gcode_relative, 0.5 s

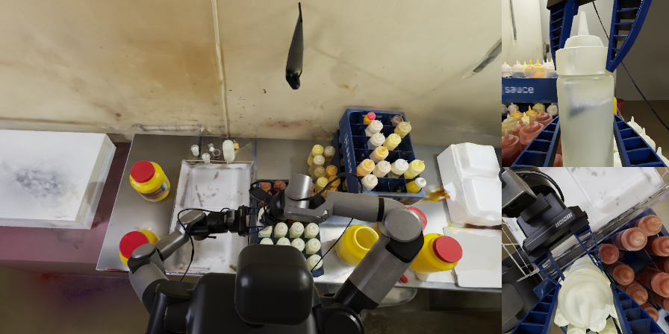R 333 -38 358, 16 27 -95, 85 -52 -1, 56. L 333 -32 288, 4 -97 23, -100 -3 1, 53. Camera 4 28 1359, 47 0 -88, 4 -100 2

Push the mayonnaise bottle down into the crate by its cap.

T1 G91 G1 X-0.1 Y-0.6 Z-1.0 A0.1 B0.1 C0.1 S15.7
T2 G91 G1 X0.4 Y1.0 Z0.3 A0.1 B0.2 C0.0 S85.5
